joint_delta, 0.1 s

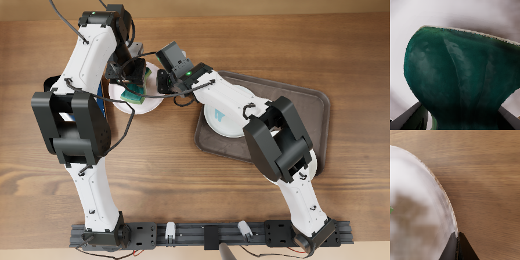R joints 39 135 105 -25 -3 38, 451 127 67, 41 40 -82, 12 -91 -39, 3. L joints -4 130 115 -78 1 2, 431 219 101, -5 -4 -100, -9 -99 4, 50. Camera 62 33 790, 30 1 -95, -2 -100 -1

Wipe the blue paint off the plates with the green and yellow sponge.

R499521477517499499497 L484474514486480438494
